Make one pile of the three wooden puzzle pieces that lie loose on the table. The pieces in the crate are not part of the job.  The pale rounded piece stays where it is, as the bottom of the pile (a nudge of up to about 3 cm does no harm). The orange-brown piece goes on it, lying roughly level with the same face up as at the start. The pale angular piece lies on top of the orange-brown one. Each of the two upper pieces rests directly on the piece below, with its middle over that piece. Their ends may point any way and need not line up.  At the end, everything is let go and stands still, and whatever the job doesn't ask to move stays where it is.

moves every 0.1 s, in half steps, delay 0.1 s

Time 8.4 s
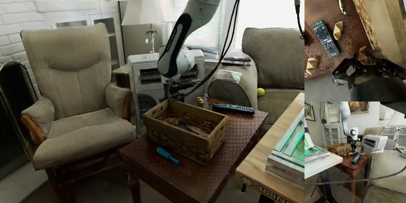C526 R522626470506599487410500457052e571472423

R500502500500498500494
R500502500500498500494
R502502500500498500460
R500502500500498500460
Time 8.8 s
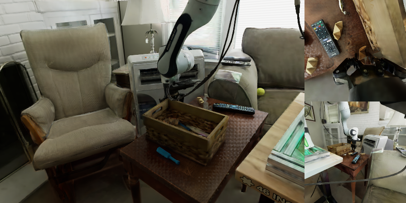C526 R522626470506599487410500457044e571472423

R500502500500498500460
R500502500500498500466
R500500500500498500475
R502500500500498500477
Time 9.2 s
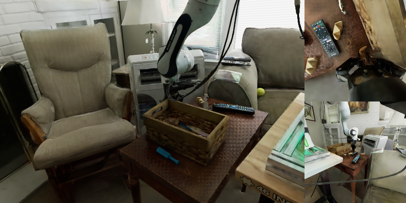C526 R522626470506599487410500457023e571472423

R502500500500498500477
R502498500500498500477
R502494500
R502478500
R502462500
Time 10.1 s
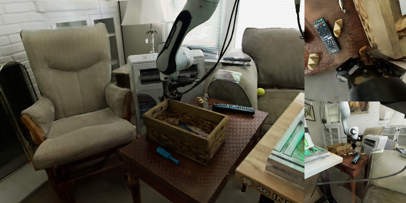C526 R520621472505599489410499456023e572470423

R570428514
R596444527494500497490
R620462542494502497490
R633472553494502499490
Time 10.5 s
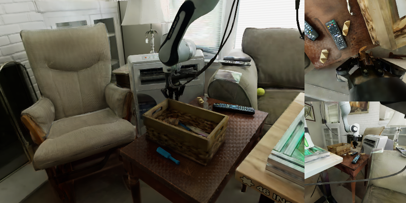C526 R526614477505599490410501456023e576464423

R636478559494502499490
R632478559
R617480553
R604482544
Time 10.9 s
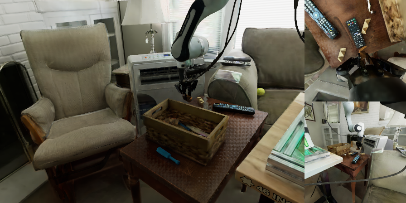C526 R545613490506599489410501457023e583462428

R580486529
R558490517
R535492504
R520494496
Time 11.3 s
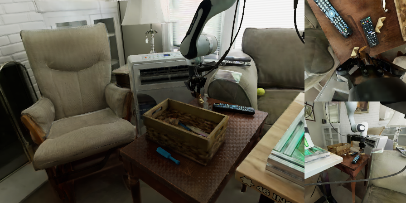C526 R557613497506599489410500457023e589463432

R509494491
R507492491
R507492491
R507492491
R507492491
R507492491
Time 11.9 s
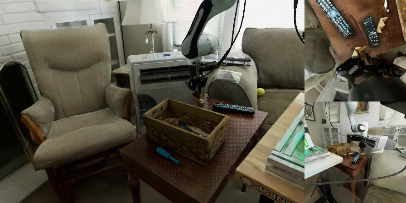C526 R558613497506599489410500457023e590463432

R505492493
R502492496
R500492496
R498492496
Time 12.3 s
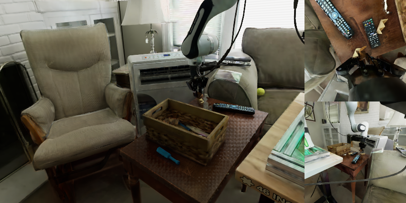C526 R559613496506599487410500457023e590462432

R498494498
R500496498
hold
R502502496
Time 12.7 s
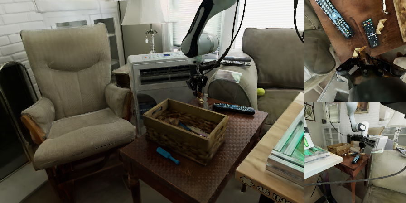C526 R559612496506599487410500457023e591462432

R502502496
R502502496
hold
hold
hold
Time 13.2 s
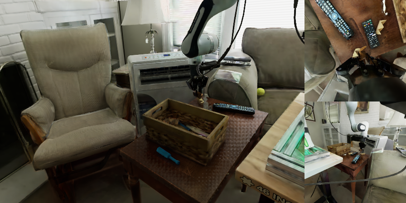C526 R559613496506599487410500457023e591462432

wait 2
R503502506
R507504507
R518516518
R529526527
R532534531
R530544531
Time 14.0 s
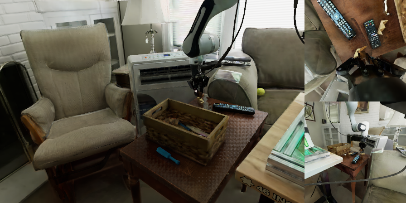C526 R562613497506599487410500457023e592462433

R515548528
R503548526
R493544523
R490538521
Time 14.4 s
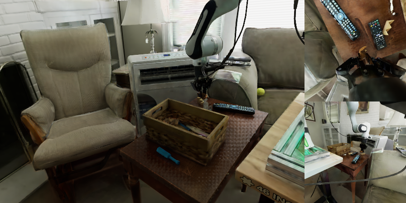C526 R566616498506599485410499457023e593464435

R490532521
R490526521
R490524521
R490522521
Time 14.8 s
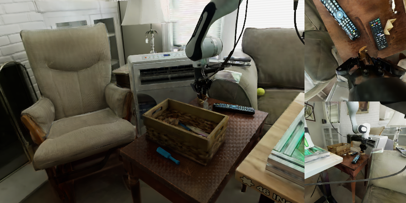C526 R566618498506599485410499457023e593465435

R490522521
R492520517
R495516511
R497510506
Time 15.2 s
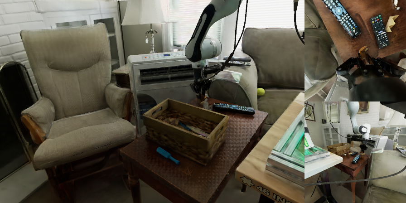C526 R565619500506599487410499457023e593467436

R498502502
hold
hold
hold
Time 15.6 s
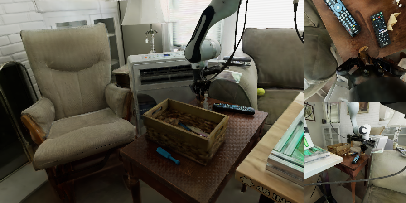C526 R564620501506599487410499457023e592469436

hold
R502498498500500500523
R504498498500500498523
R504498498500500500523
R504498498500500500516
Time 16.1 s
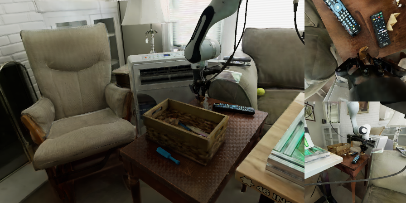C526 R564620501506599487410500457030e592469436

R502496498500500500507
R502494498
R502484498
R502472498
R502456498
R502440496
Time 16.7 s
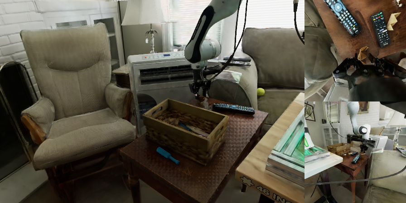C526 R564620501506599488410500457045e592468436

R500436484
R500440468498504498500
R492454432500510500500
R485466405502516500500
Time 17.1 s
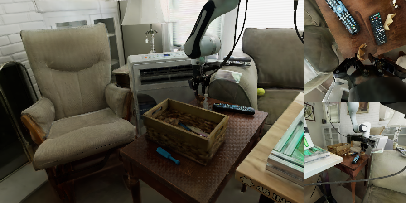C526 R563614502505599489410500456045e592464434

R473474372506526503500
R464478351509532505500
R463478337511534505495
R463476335511536505495
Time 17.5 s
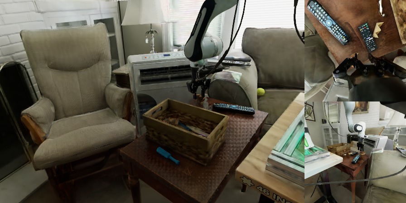C526 R558614487503600492407500464045e589458429

R470478348510534503495
R476482366510532503500
R488488401508528501500
R496494428506522501500
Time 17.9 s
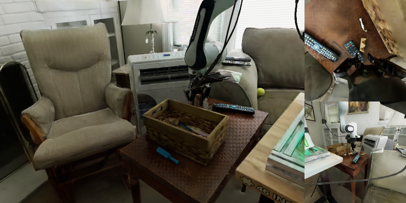C526 R551615465501600497403500477040e582452421

R503492459504518502500
R506490481502514502500
R507488493502510502500
R505486495500510500500
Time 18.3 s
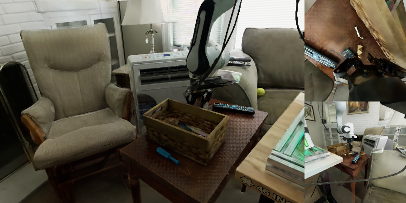C526 R550616459500600499402500481040e579452418

R503486494500508500500
R501486494500508500500
R499486492500506500500
R499488494
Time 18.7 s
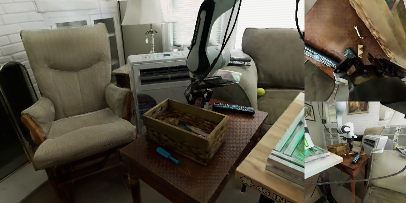C526 R551615459500600500401500483040e579451417

R501492494
R502496498
hold
hold
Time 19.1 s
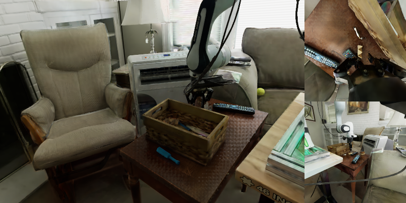C526 R551614458500600500401500485040e580450416

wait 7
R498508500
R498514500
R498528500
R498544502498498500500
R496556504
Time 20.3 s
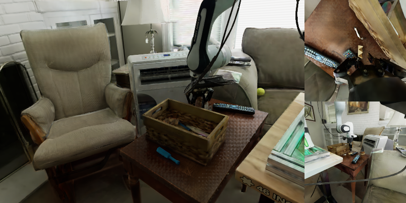C526 R551614458501600500401501485040e579450417

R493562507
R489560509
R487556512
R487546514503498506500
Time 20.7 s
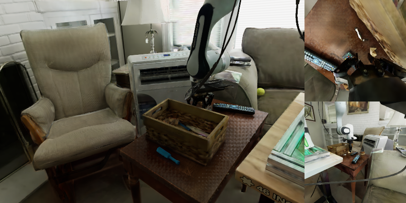C526 R552620457502600498401502485040e577455418

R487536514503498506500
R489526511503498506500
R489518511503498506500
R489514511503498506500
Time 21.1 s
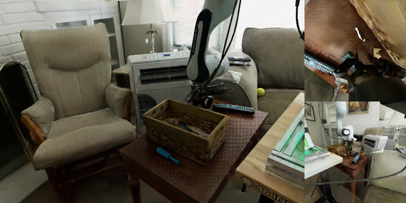C526 R552624457502600499401502485040e576458420

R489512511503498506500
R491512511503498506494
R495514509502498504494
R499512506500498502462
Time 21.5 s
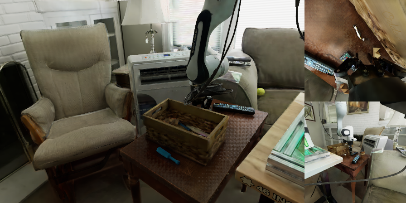C526 R551624458501600499401501485036e576459421

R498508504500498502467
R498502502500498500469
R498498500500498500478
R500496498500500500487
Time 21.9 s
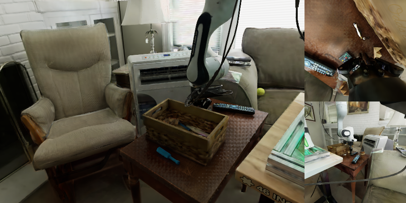C526 R551626459500600500401500485008e577460422

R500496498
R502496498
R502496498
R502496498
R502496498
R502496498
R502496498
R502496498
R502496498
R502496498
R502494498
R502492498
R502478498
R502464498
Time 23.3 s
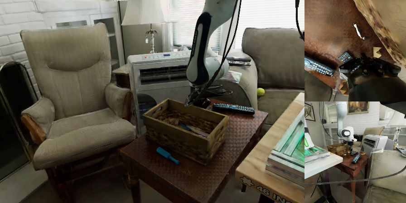C526 R551626459500600500401500484000e577460422

R502446498
R504432496
R497434494490500497514
R491440495482500498508
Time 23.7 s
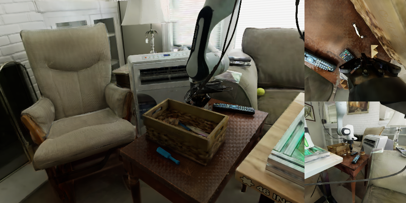C526 R550620460498600501401499484001e579456420

R472456501462502498528
R453472510446502500519
R440486521440502503538
R433498530440504507529
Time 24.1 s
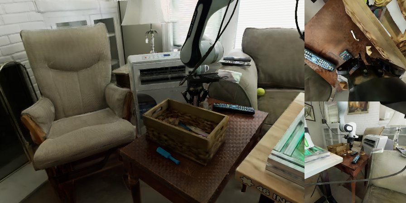C526 R546612458500599483401498486024e584451421

R443514525453504508524
R452528516466502506515
R464534506478500505506
R472530499486500504500
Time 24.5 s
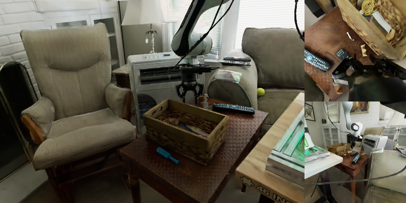C526 R541610462499593463401494489052e588456427

R477522497490500503500
R482514498492500503500
R486510500492500503500
R486510500494500503500
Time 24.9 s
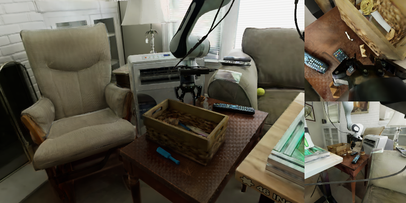C526 R540612462499592461401494489051e587459429

R488510501
R492510501
R496508500
hold
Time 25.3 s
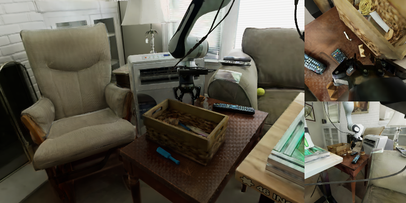C526 R538613462498591459401492489051e587461430

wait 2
R502496498
R502496498
R502496498
R502496498
R502496498
R502496498
R502496498
R504500496
R503506494
R502522486
R503536477
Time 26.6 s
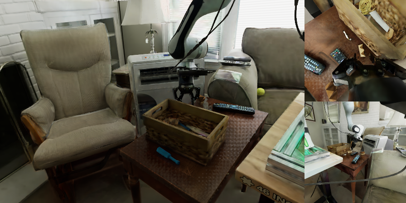C526 R538614462497591458401492489051e586462430

R501550474
R499560476
R498558482
R496554486
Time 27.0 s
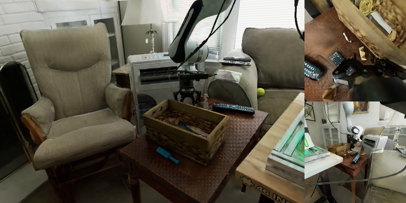C526 R538618458498590457401492489051e586464431

R495542493
R494534499
R494524503
R495518505
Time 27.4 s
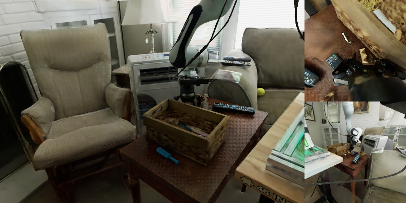C526 R539623455498590457401493489051e585467431

R493516507
R493516507
R493516507504498502494
R495516507504498502494
R495516505504500502460
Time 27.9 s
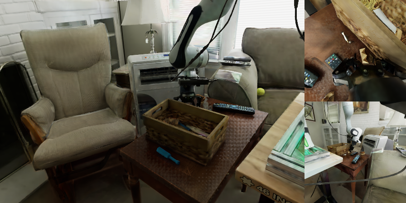C526 R538623455498590457401492489048e585467431

R496512504502500502460
R498508504502500500460
R498504504500500500466
R500500504500500500476
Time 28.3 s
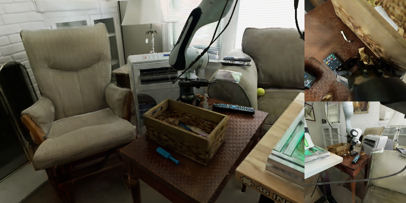C526 R538625456497591458401492488023e584468432

R500500504500500500479
R502500502500500500479
R502500500500500500479
hold
R502496500
R502492500
R502472500
R502452500
R504424500
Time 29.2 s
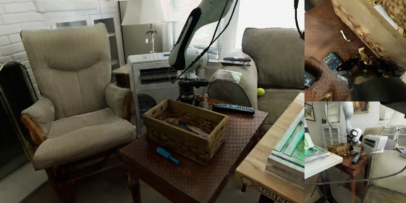C526 R537625456497591459401492488021e584468432

R508398499
R521384506498512498490
R536380514496524496490
R559400539496546496490
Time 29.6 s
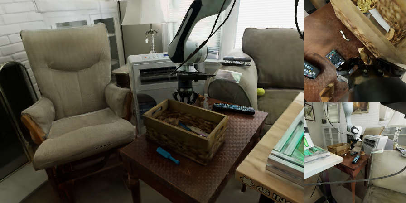C526 R536615460495592460401490490021e586462430

R576422562494564497490
R590448580494578497490
R595466590494586497490
R592476594494590497490
